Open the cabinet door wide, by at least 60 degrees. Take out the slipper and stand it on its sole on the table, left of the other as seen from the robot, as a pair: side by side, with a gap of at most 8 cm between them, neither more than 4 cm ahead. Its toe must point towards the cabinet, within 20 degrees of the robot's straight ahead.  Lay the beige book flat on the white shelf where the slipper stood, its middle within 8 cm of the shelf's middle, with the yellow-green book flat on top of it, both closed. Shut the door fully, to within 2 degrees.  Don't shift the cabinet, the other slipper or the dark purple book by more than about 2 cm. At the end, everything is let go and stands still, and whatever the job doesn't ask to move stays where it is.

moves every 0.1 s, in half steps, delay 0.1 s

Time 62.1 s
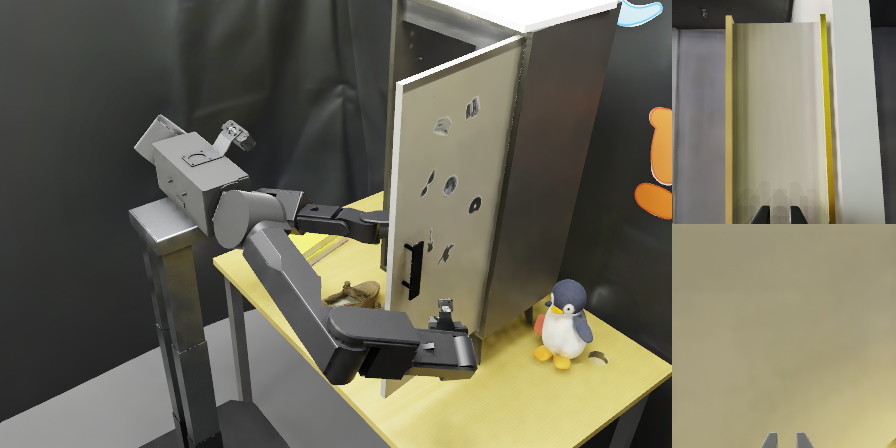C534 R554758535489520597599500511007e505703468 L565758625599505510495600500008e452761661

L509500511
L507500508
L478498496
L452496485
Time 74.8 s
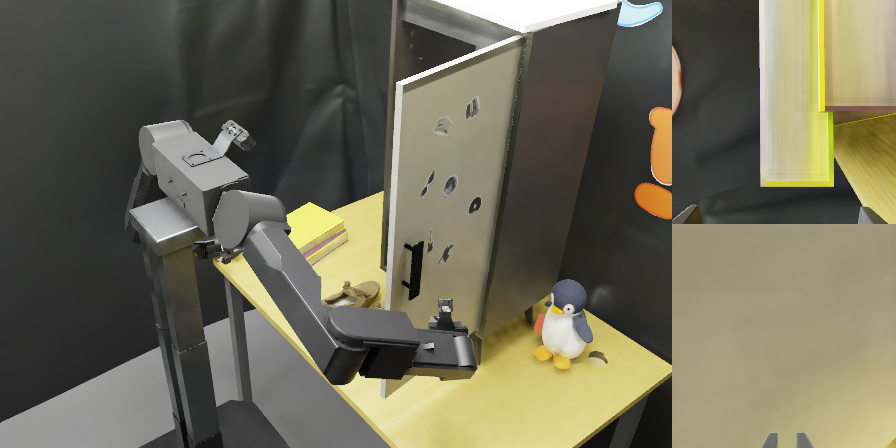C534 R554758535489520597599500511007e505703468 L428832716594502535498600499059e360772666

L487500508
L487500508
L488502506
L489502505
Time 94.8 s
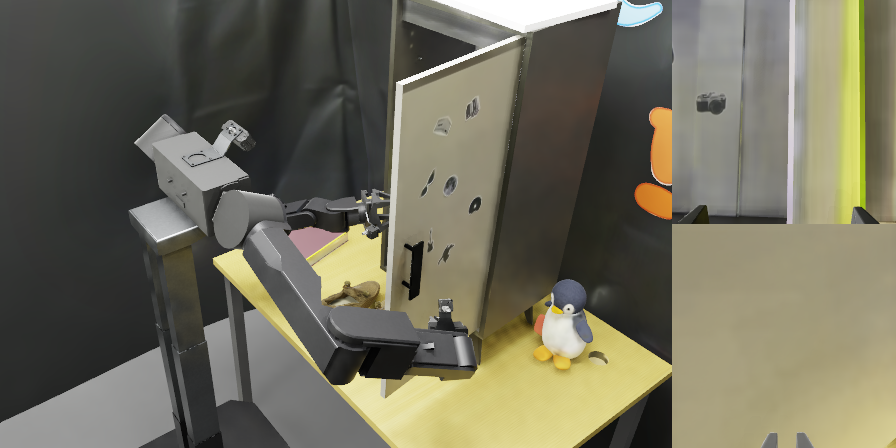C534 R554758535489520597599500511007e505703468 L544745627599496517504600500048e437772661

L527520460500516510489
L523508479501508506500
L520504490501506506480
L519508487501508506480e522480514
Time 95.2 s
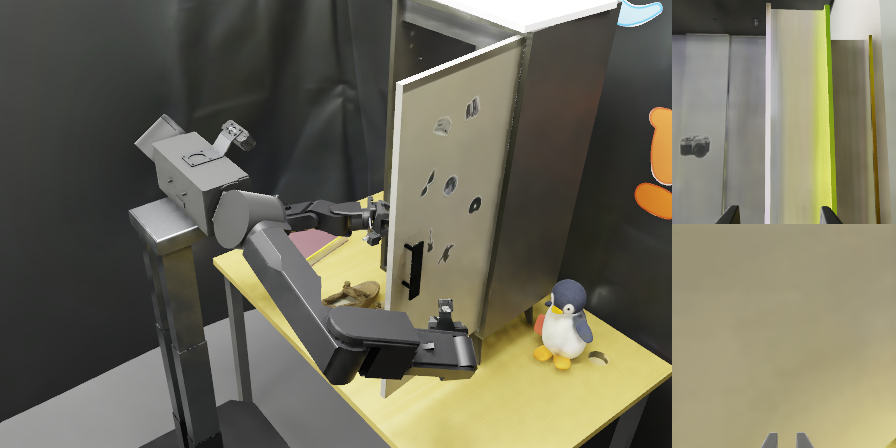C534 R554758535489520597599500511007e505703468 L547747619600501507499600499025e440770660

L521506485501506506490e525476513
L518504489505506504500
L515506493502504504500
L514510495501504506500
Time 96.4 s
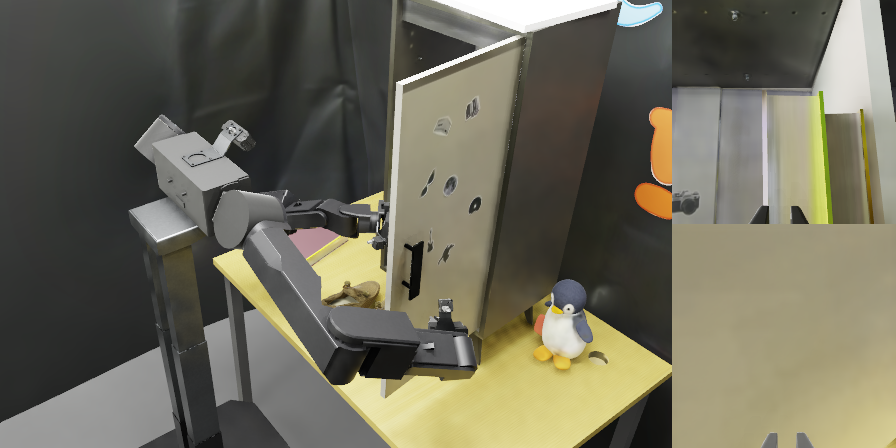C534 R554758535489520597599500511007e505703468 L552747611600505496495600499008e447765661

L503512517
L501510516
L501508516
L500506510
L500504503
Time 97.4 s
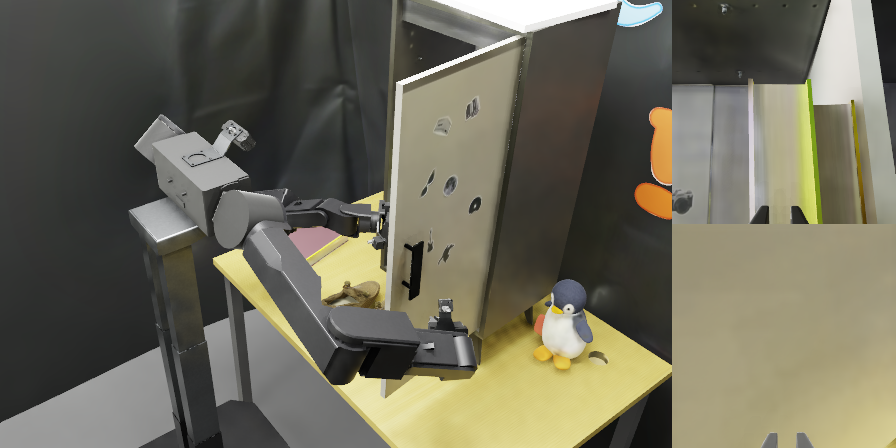C534 R554758535489520597599500511007e505703468 L553748614600506495494600500008e447764663

L532498558
L538496540
L538496536
L542498541
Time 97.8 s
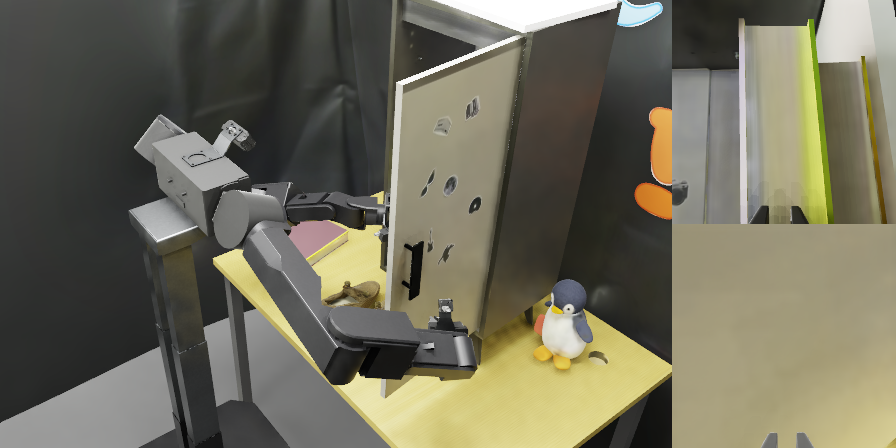C534 R554758535489520597599500511007e505703468 L558749622600506495494600501008e447761667

L545498547499494502500e523470512
L544498545499494502500e523470512
L544498542
L527502524
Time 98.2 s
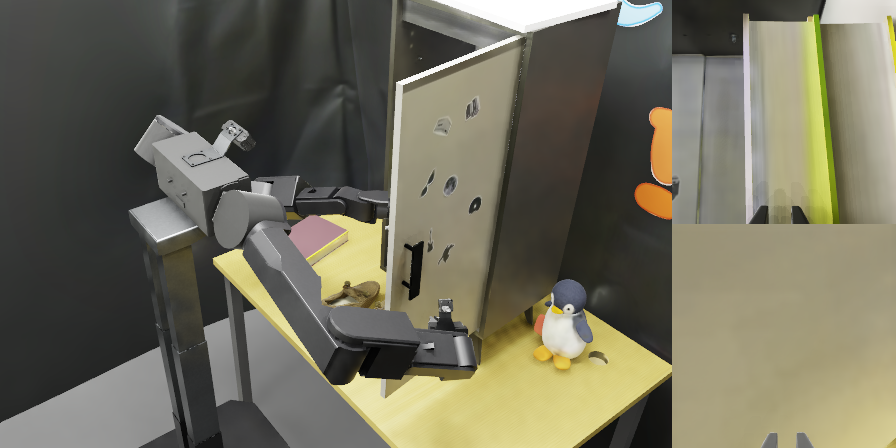C534 R554758535489520597599500511007e505703468 L565748629600506496494600501009e451756670

L513502512
L506498502
L504498501
L478496489
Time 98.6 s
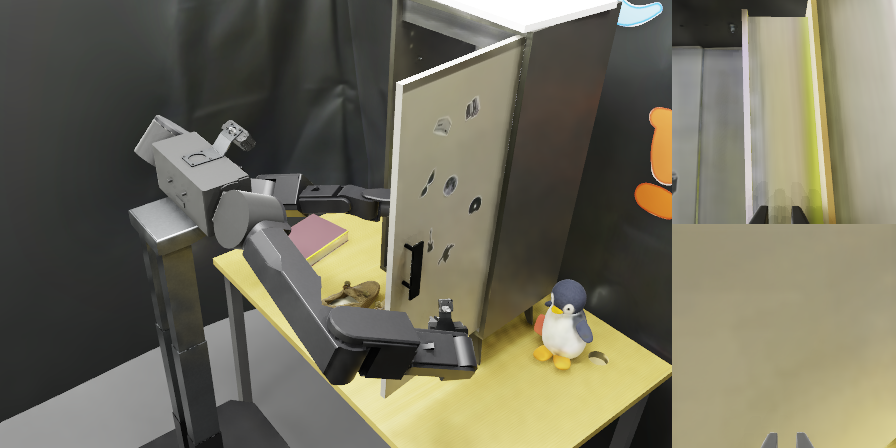C534 R554758535489520597599500511007e505703468 L567748631600506496494600501009e451755670

L449496475
L431492462
L417506457496504499500
L415516457
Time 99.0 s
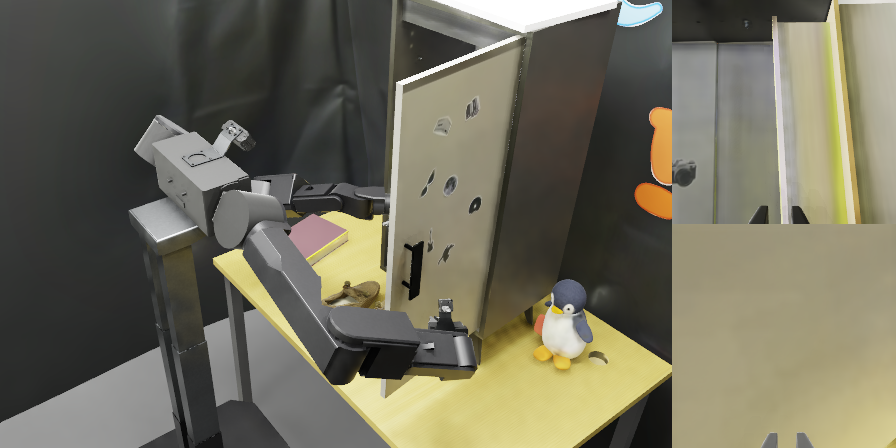C534 R554758535489520597599500511007e505703468 L560745629600505500495600502009e449757671

L417510454496506499500
L414510469496506499500
L409514488496506502500
L408516500
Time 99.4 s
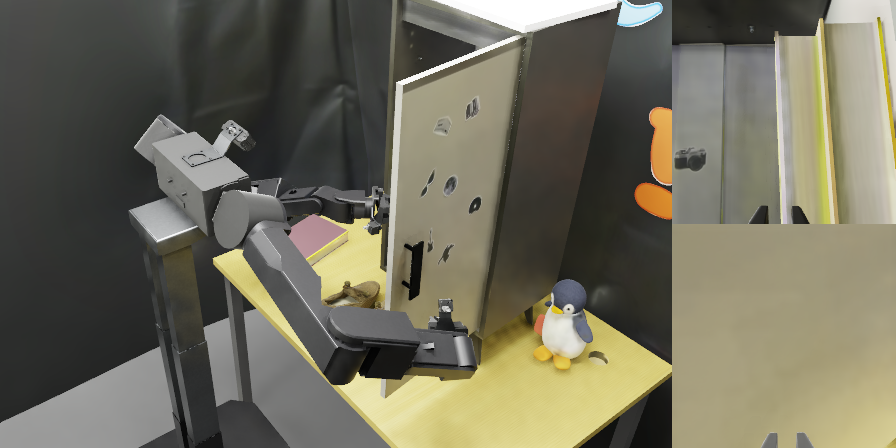C534 R554758535489520597599500511007e505703468 L549745625600505500495600501009e442761672

L415514512
L417512519496502499500
L419514530
L441514519e442506525
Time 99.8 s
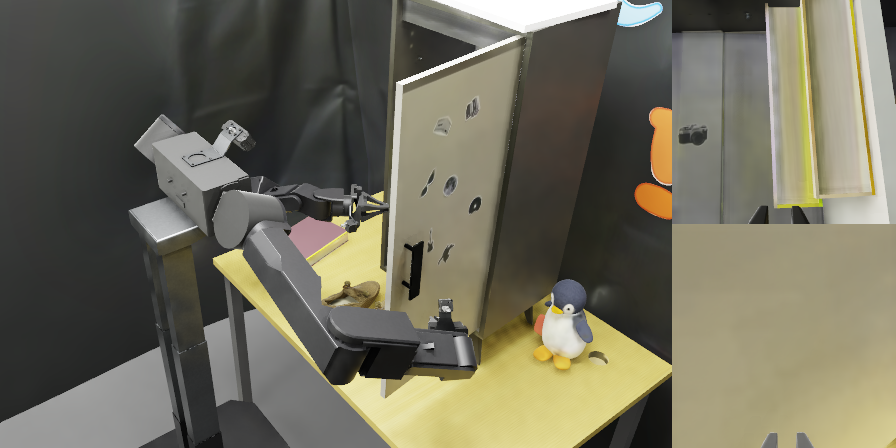C534 R554758535489520597599500511007e505703468 L533747630600506500494600502009e429764679

L444508519
L435508522
L420514531498502503500
L439518520
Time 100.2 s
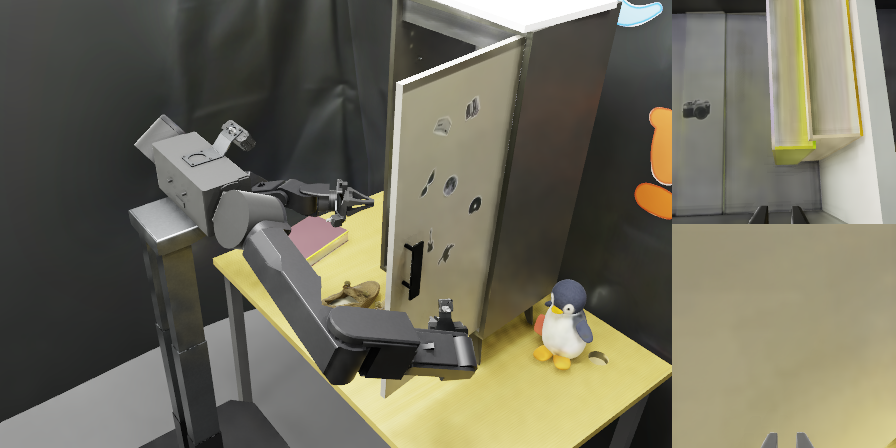C534 R554758535489520597599500511007e505703468 L526746636600505500495600502009e420763684

L442510515
L434506519497502500500
L420514535
L441514519
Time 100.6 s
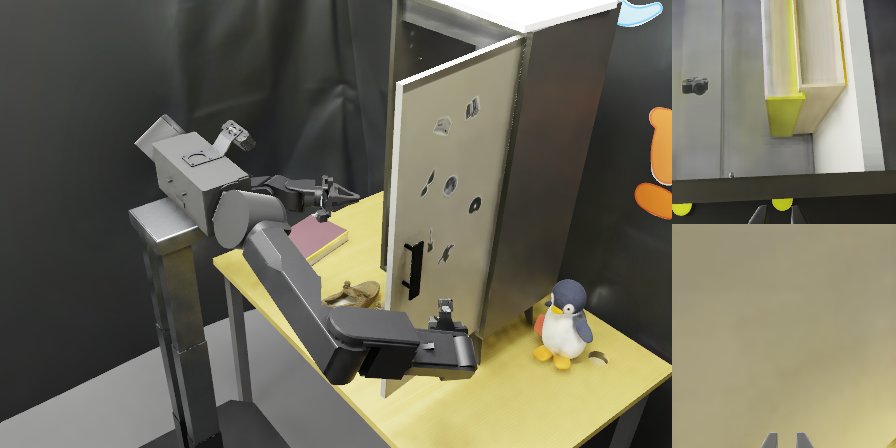C534 R554758535489520597599500511007e505703468 L514748644600506501494600502009e407761690

L442510515
L434508519494502501500
L418518534
L440516518
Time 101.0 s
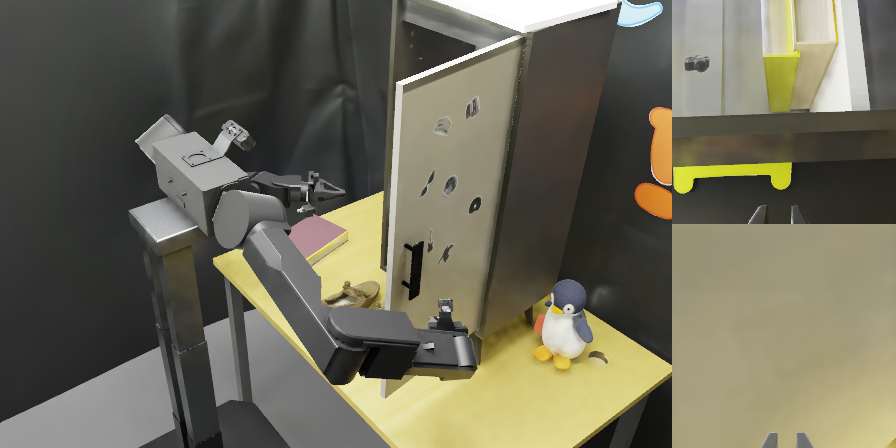C534 R554758535489520597599500511007e505703468 L505748651600506502494600502009e395757694

L443510513
L435506517
L423516531498498506500
L443518518498498506500
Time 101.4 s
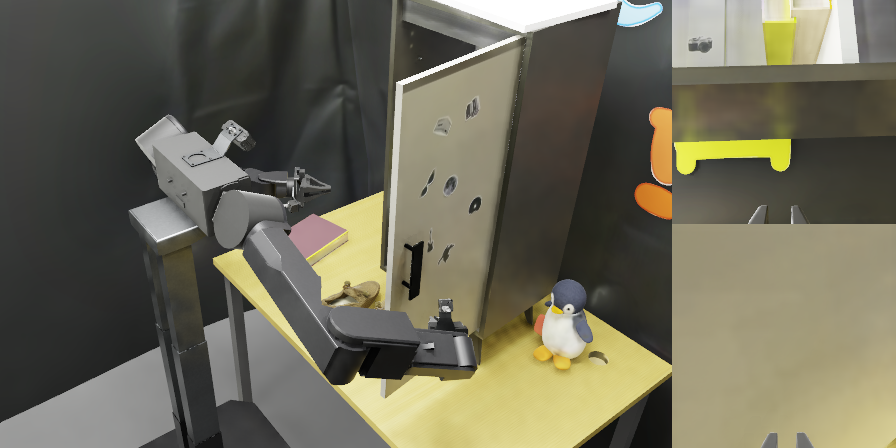C534 R554758535489520597599500511007e505703468 L495749658600506502494600502009e382752697

L455506504
L456506503
L453512510
L460512503
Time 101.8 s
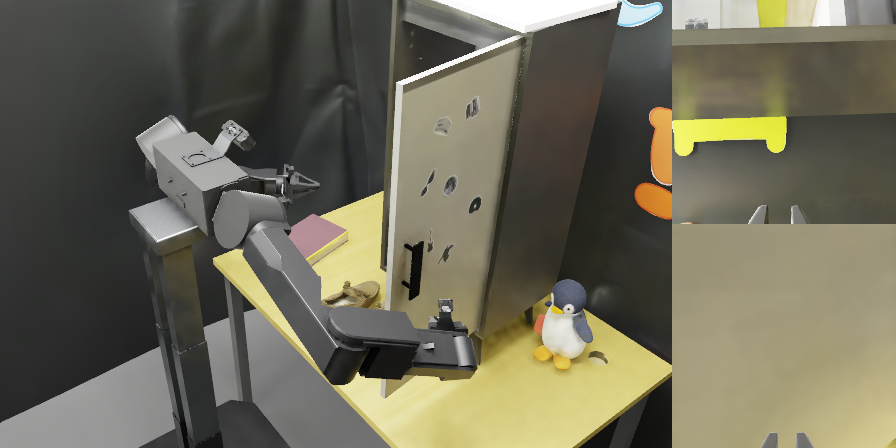C534 R554758535489520597599500511007e505703468 L488750663600506503494600502009e372747698

L467510498
L469508495
L472508494
L473508493
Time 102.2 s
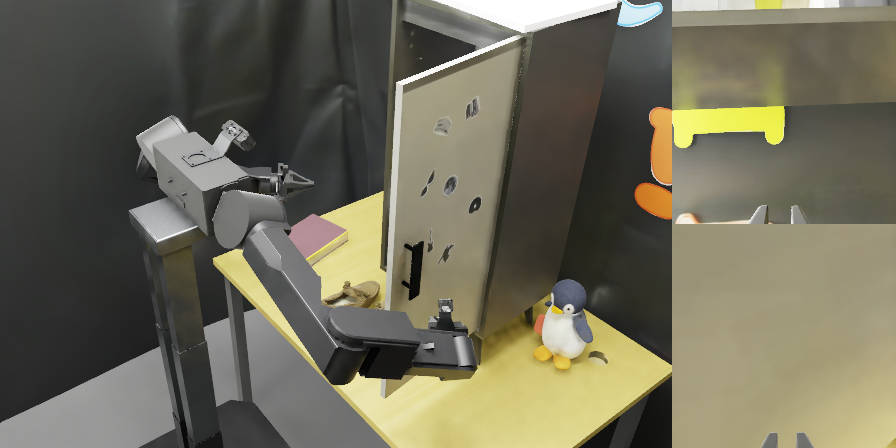C534 R554758535489520597599500511007e505703468 L485750665600506503494600502009e368743699

L473508493
L473510493496502505500
L477508491
L482506484
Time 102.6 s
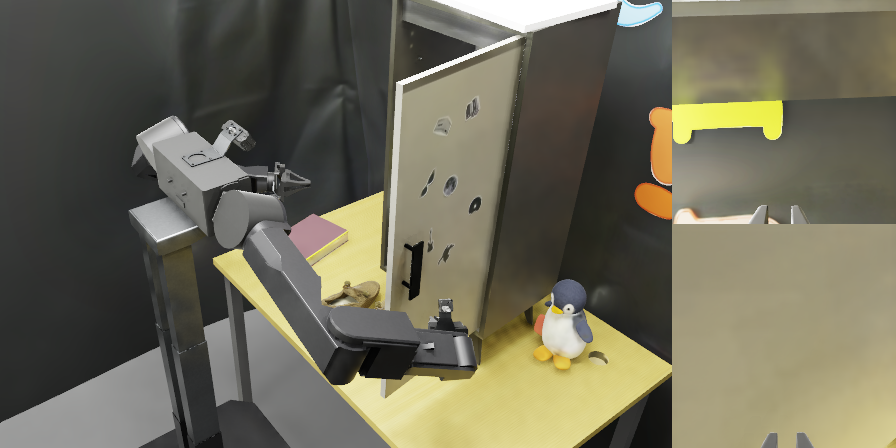C534 R554758535489520597599500511007e505703468 L482750667600507504493600502009e365740699

L485506484
L485506484
L485506484
L486506485
L491504489
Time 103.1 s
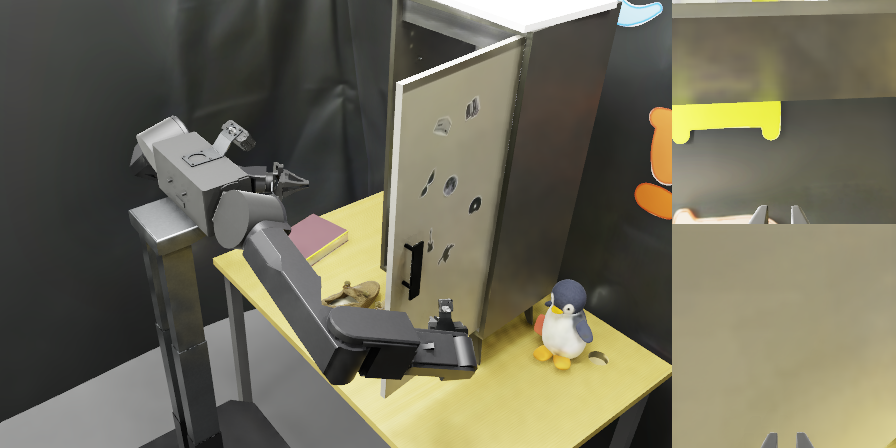C534 R554758535489520597599500511007e505703468 L481751666600507503493600501009e364740699

L495502494
L495502496
hold
hold
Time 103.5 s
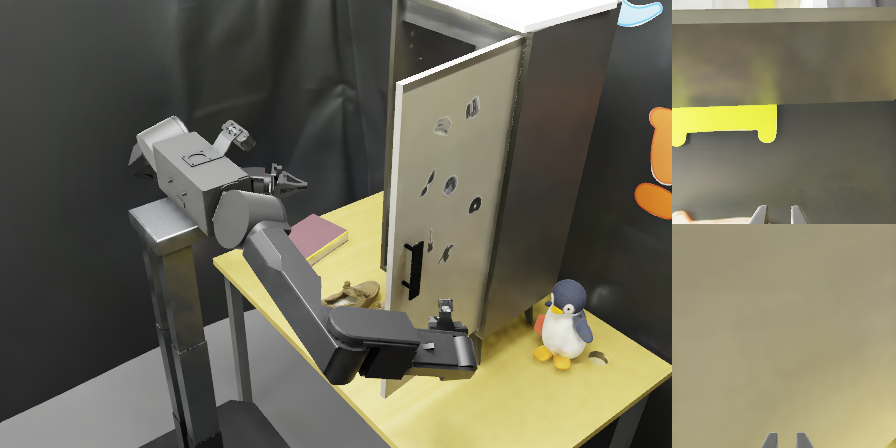C534 R554758535489520597599500511007e505703468 L480751665600508502492600500009e363740699

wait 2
R488498513
R474500528
R454496546504500501500
R440502555503504502500
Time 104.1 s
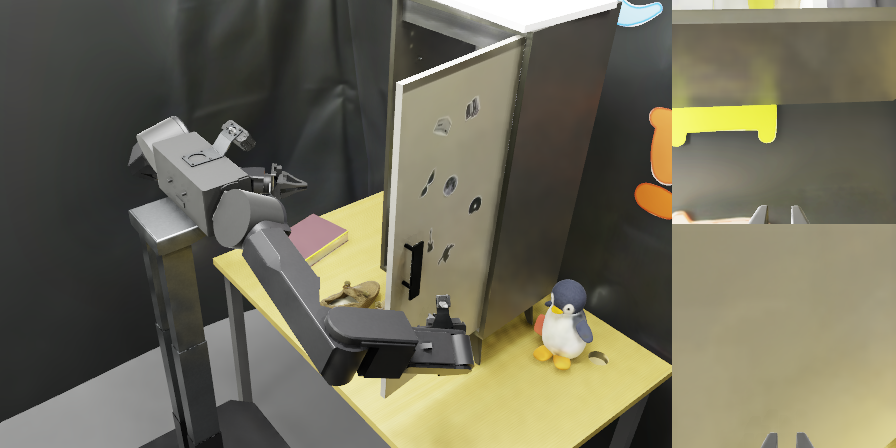C534 R553758538491523597600499509007e503703467 L480751665600508502492600500009e363740699

R451500536
R452496539506502502500
R454498553503510500500
R438494564506512502500
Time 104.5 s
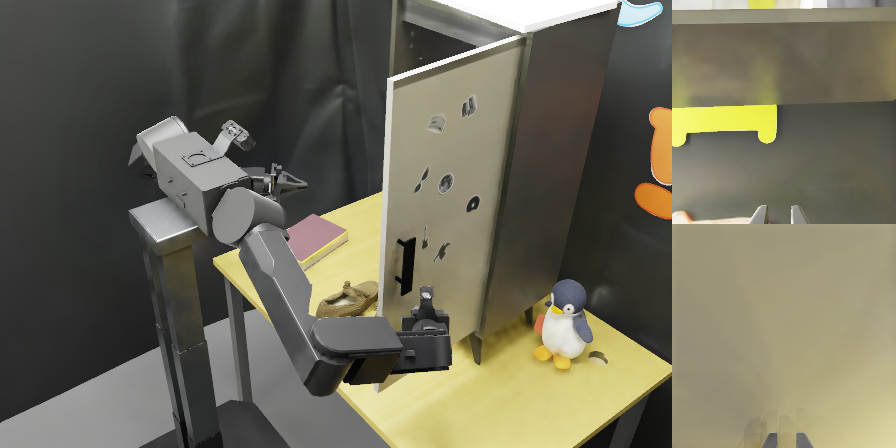C534 R546759546498523597600499503007e497707463 L480751665600508502492600500009e363740699

R433498568504510505500
R438494571503508502500
R442494572503510502500e476536495
R446498574505510506500e483544500
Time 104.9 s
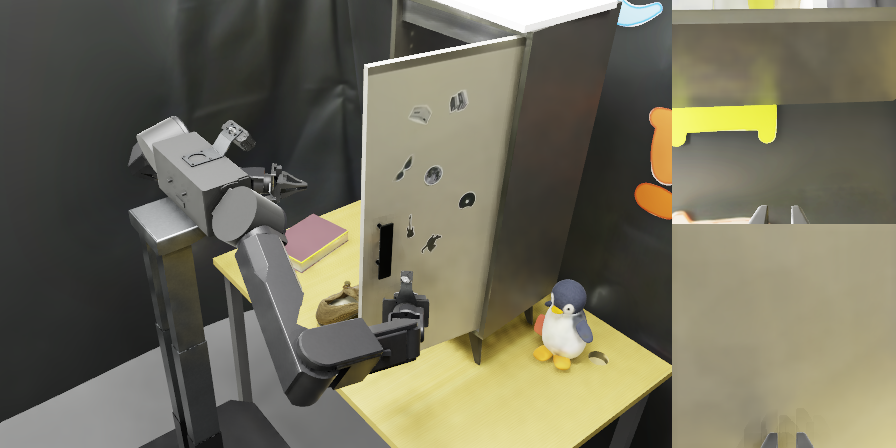C534 R541758557509523597600497492007e491711461 L480751665600508502492600500009e363740699

R451492581509510504500
R460486582507510500500
R463486582507510500500
R466488584506510502500
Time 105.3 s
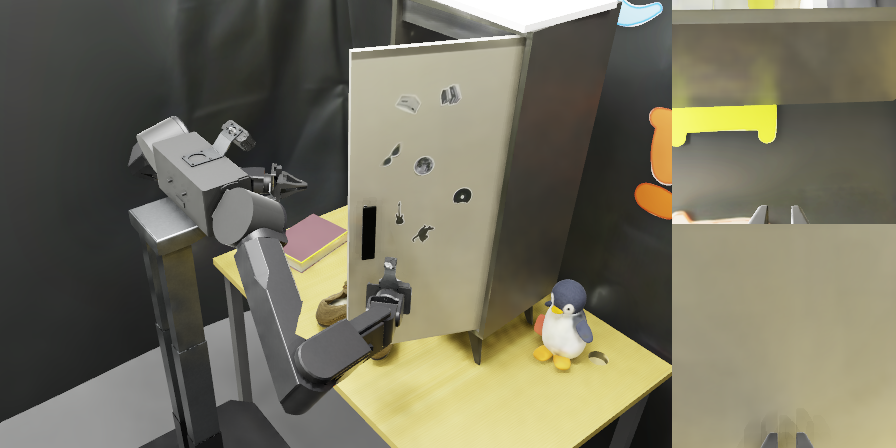C534 R534760572522523595598498478007e490721463 L480751665600508502492600500009e363740699

R470488585506510502500
R476486584507510500500
R483488584507510500500
R486488584506510499500
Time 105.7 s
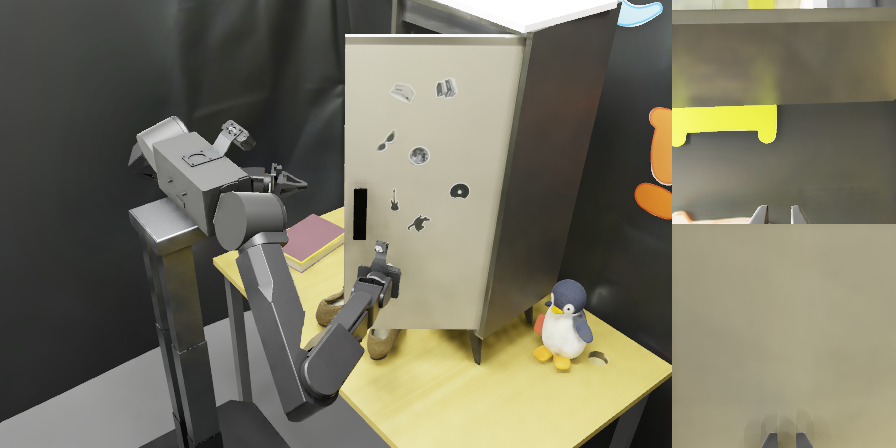C534 R533760586532524592594500467007e492738470 L480751665600508502492600500009e363740699

R494486582506512499500
R500486582507512500500
R504486582507512500500
R511488580507512500500
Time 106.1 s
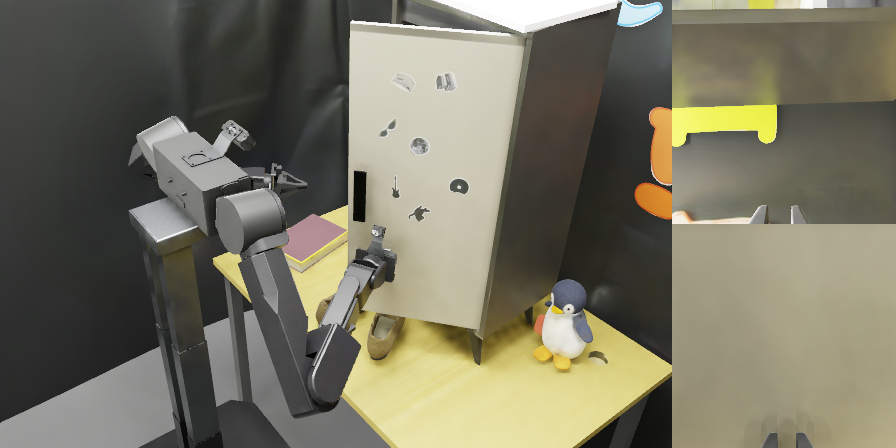C534 R534759601543523587590499456007e493756485 L480751665600508502492600500009e363740699

R518494577506512499500
R526500573503514500500
R534504569500516503500
R538504570500516503500
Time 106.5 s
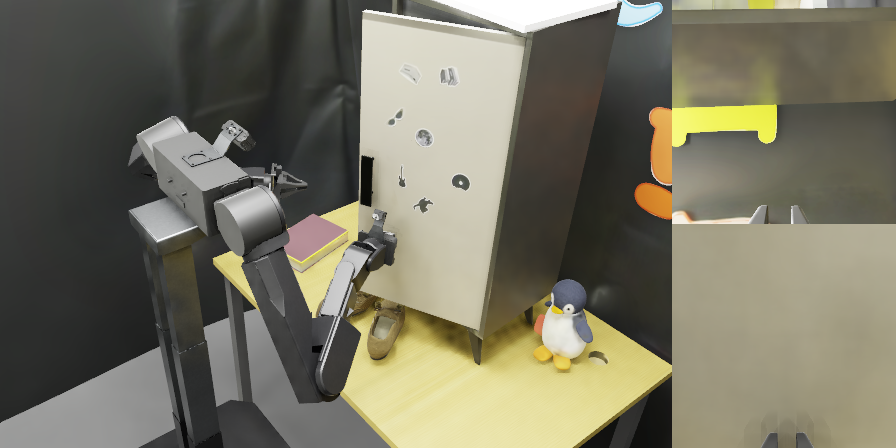C534 R537758614551521584586499449007e496768501 L480751665600508502492600500009e363740699

R539504566502514501500
R538504557502514501500
R538506550499512502500e507520572
R531506542499508502500
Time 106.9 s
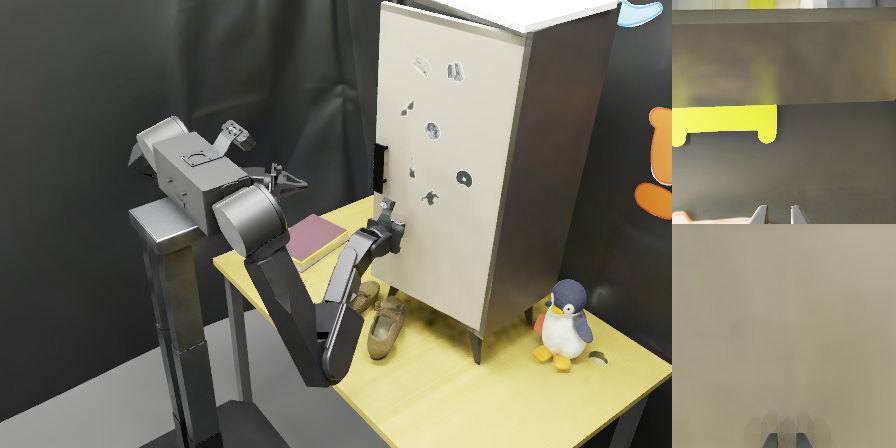C534 R546758626560521577579500438007e498775519 L480751665600508502492600500009e363740699

R528504533500508500500
R527504524498508499500
R523504529500506500500
R513502522
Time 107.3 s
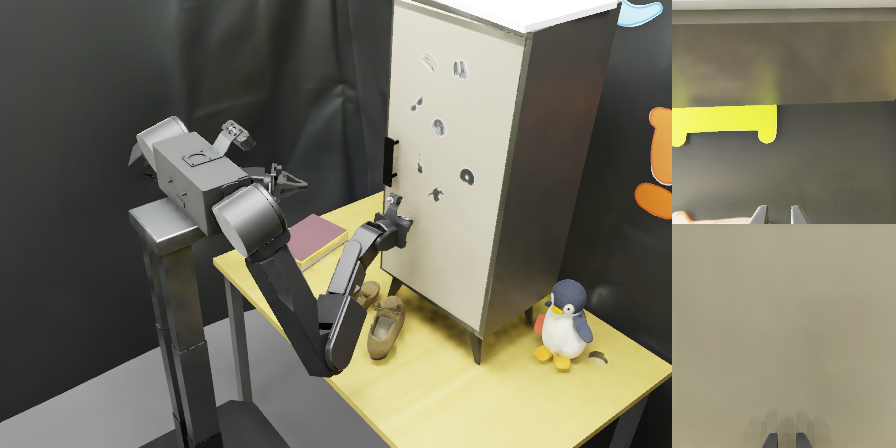C534 R550758631564521574576500434007e500777527 L480751665600508502492600500009e363740699

R503502512
R481502489
R458502469
R442500460
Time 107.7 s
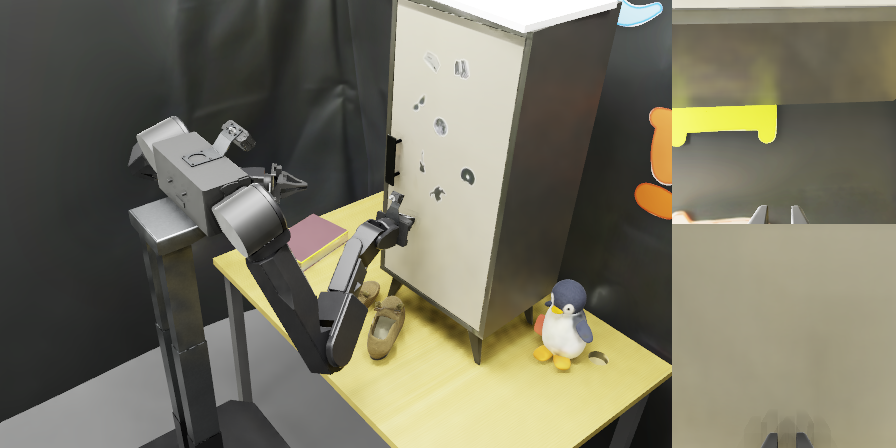C534 R551758632565520573574501433007e499777529 L480751665600508502492600500009e363740699

R448506459
R462502467
R475498480
R477500483
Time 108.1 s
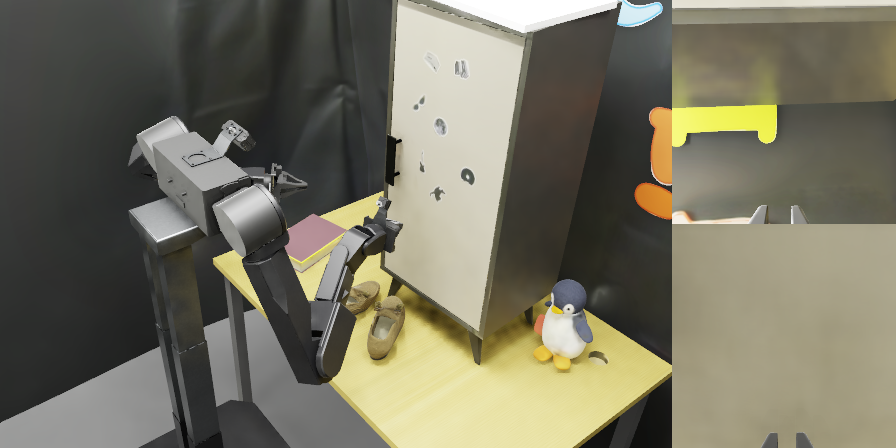C534 R543758626565520573575501433007e494778523 L480751665600508502492600500009e363740699

R479502482
R477504481
R480506483
R482504484
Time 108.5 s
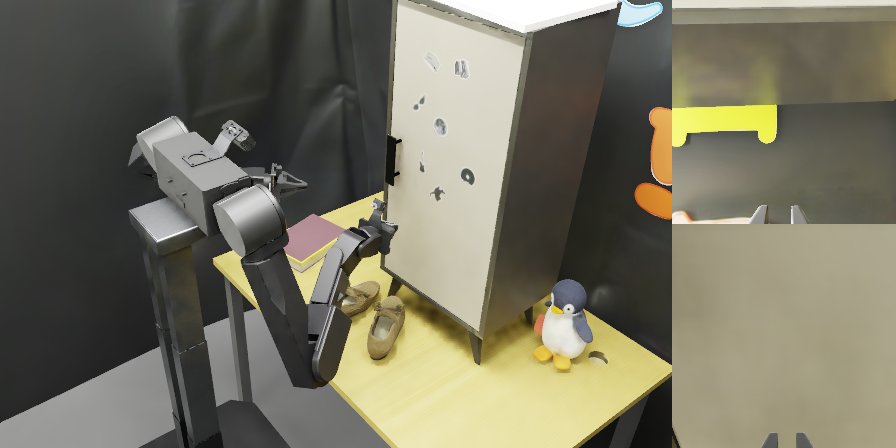C534 R540757623565520573575501433007e492779520 L480751665600508502492600500009e363740699

R482504484
R482504484
R482504487
R487504491
